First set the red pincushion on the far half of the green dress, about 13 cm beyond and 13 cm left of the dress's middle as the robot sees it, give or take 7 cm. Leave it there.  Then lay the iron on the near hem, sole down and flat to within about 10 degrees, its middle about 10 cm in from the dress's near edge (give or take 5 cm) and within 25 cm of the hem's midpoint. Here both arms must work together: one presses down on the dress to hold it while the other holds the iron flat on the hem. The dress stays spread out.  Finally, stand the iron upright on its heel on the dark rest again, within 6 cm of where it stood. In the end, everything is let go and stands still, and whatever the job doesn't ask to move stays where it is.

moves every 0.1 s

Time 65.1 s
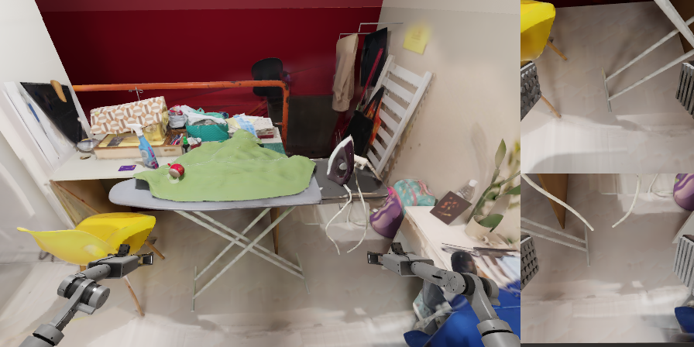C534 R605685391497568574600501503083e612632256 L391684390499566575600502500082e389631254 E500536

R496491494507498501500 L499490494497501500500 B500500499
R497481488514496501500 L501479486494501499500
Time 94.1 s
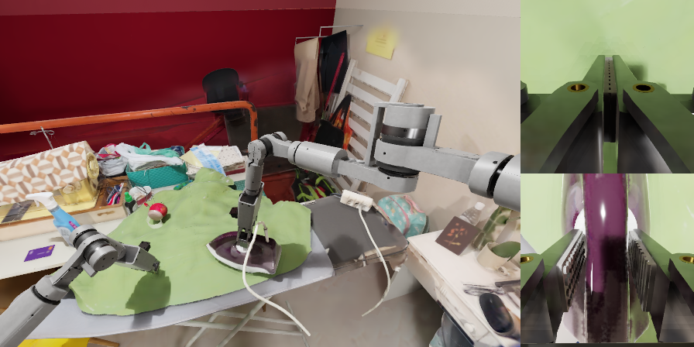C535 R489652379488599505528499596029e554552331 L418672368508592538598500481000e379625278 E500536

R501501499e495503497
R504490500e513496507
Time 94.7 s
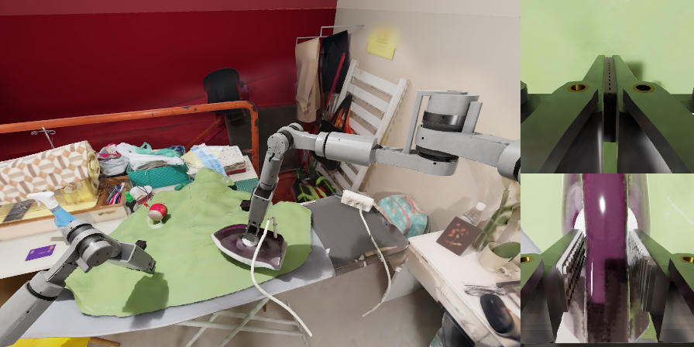C535 R495644379478597510533498594029e579551340 L416667365507593536598500481000e378625280 E500536

R531489511507506514490 L497469498500500500519
R533490510507505514490 L496471497500501500540
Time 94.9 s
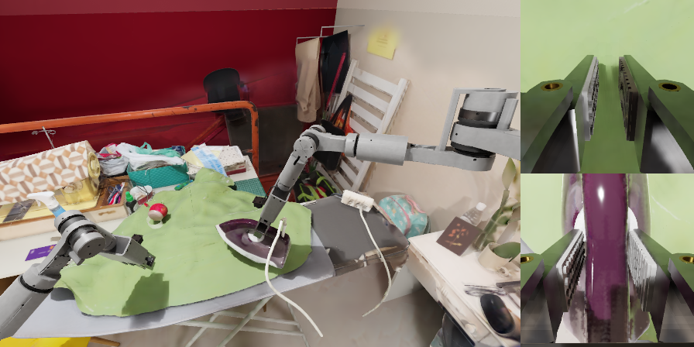C535 R501642381467593516537497593029e595551342 L416660364507593536598500481019e378623283 E500536

R533490510508506514490 L495472497501501500536
R533490510508506514490 L495472497501500500540
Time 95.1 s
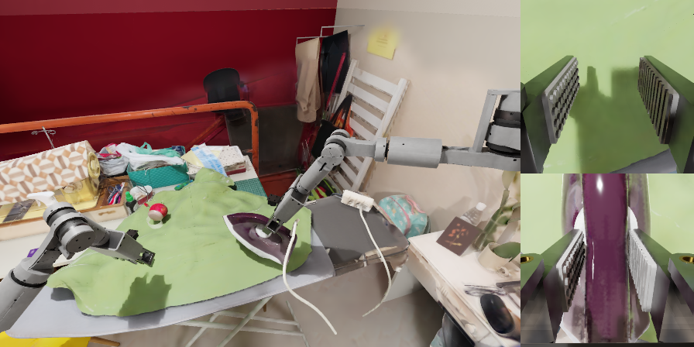C535 R508640383458588523541496591029e610551342 L414654363507593536598500481045e378622286 E500536

R532490510507506514490e563510487 L495473497500500500540
R532490510507506514490e559513483 L498484499500500499529
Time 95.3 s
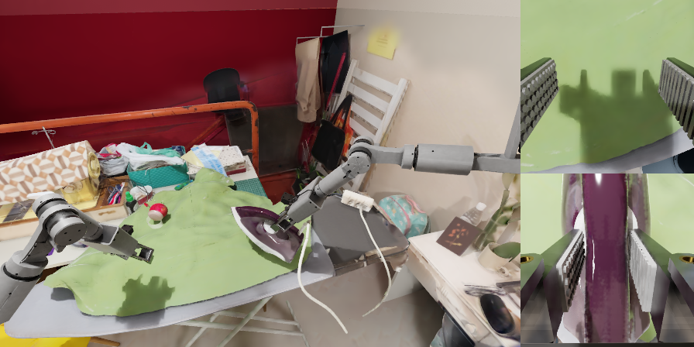C535 R514638384450581529546496589029e623553339 L413649362507593536598500481070e378621288 E500536

R533491510507506514490 L500495502501500499516
R533492511508507514490 L500500501500500500505
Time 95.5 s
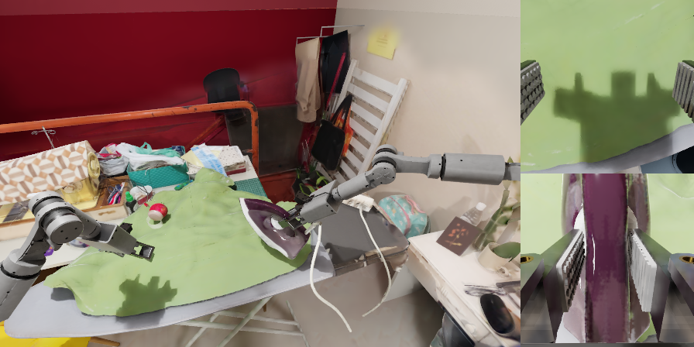C535 R520636386442573536550497586029e635555334 L413648363507593536598500481079e378621289 E500536

R533493510508507513490 Le506503499
R533494509508506512490 Le507503498
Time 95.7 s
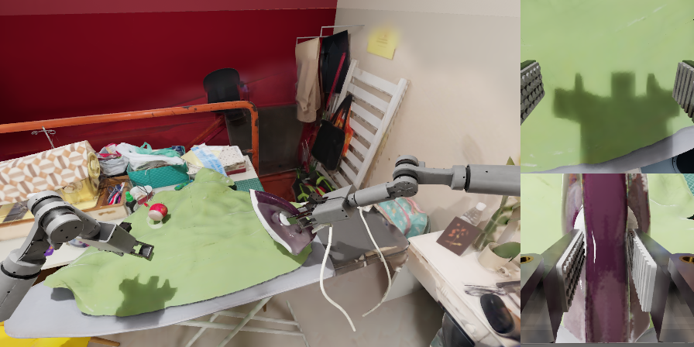C535 R527635388437565543555497584029e644558329 L413648363507593537598500481079e378621289 E500536

R533495510509507513490
R534496510509508512490e536532464
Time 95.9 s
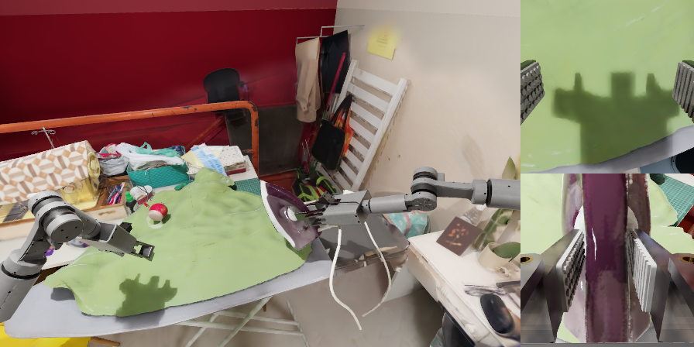C535 R533633390434555551560498580029e652563322 L413648363507593536598499481079e379621289 E500536

R534496509510507511490
R533497509510507512490
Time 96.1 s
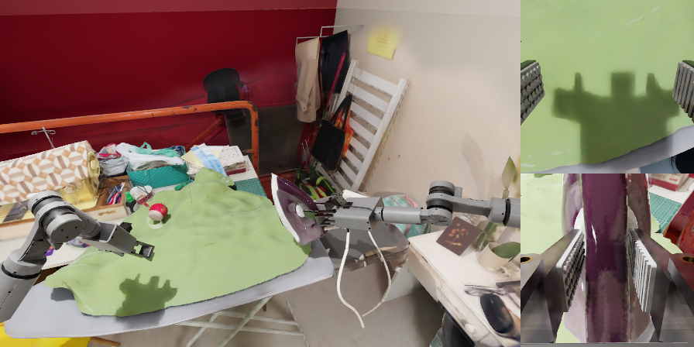C535 R540632392432544558564497577029e659571313 L413648363508593536598499481079e379621289 E500536

R535500509510508512490
R536502509510509511490
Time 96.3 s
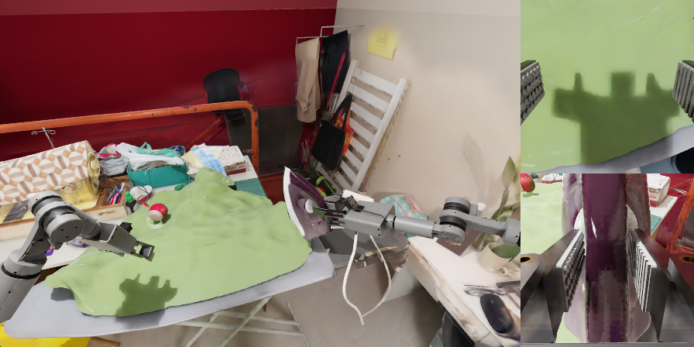C535 R547632395432533566569497573029e663581303 L413648363508593536598499481079e379621289 E500536

R535502510510509511490
R534502509510509510490
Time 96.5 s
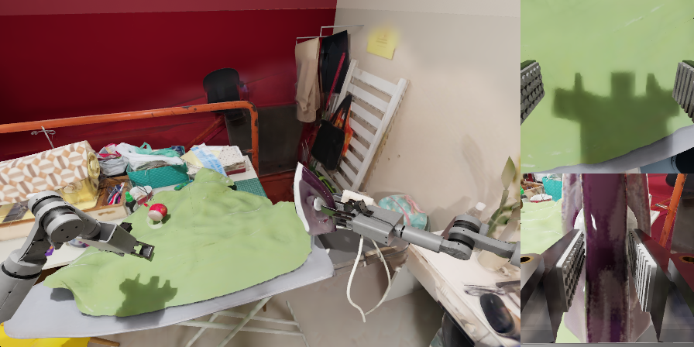C535 R554632396434522572573497568029e663590293 L413648363508593536598499481079e379621289 E500536

R536502509510509510490
R535502509511509511490 Le506503498
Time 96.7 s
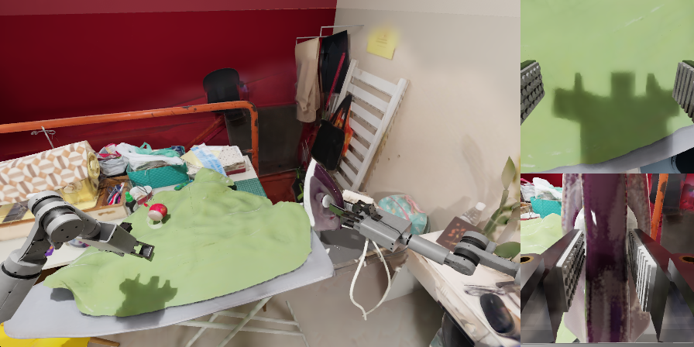C535 R561632398437510577578498563029e662598285 L413648363507593536598500481079e379622289 E500536

R535503509511509510490 Le507503498
R533508508511509510490
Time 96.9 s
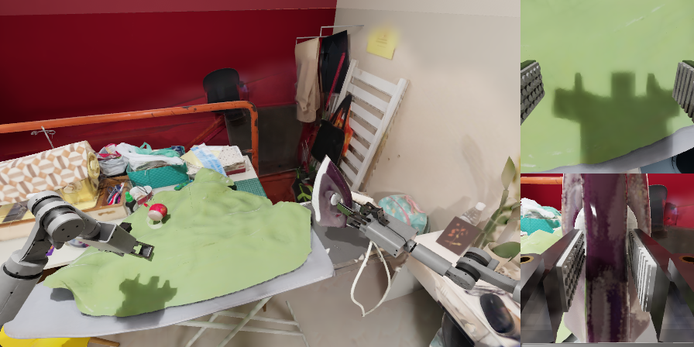C535 R568632400442498581582499558029e658605279 L413648363507593536598500481079e380622288 E500536

R532513508511510509490
R525522506509510507490
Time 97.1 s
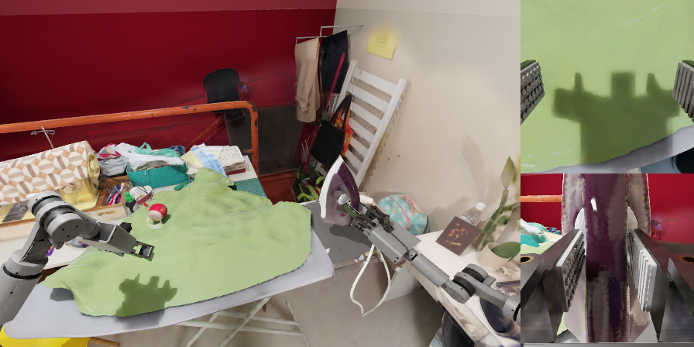C535 R574636401448488585585500552029e651612276 L413648363507593536598500481079e380622288 E500536

R520529504509509506490
R515526504507507505490
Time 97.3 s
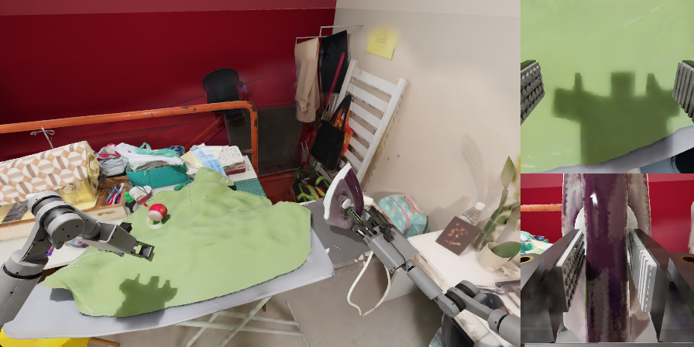C535 R578642401454480587588500547029e643618275 L413648363508593536598499481079e380622288 E500536

R511525503505507504490
R509523501506506503490
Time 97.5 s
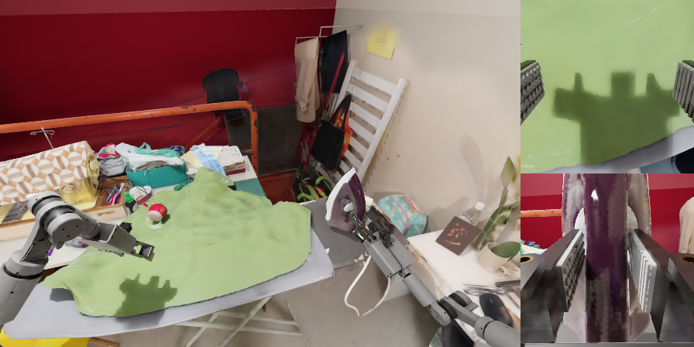C535 R580647402459475588590500543029e636621276 L413648363508593536598499481079e381622288 E500536

R508522501505505502490
R505513502502503501490
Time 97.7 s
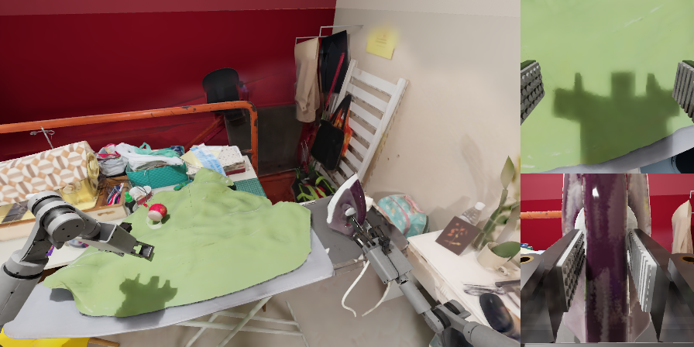C535 R581651401462472588592500540029e630623278 L413648363508593536598499481079e381622288 E500536

R503509500
R503509497501501501490
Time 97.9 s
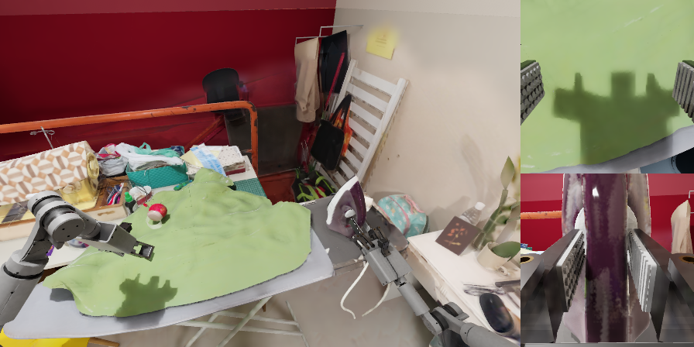C535 R582653401462471588592501540029e628623279 L413648363508593536598499481079e381622288 E500536

R504510497
R502507498
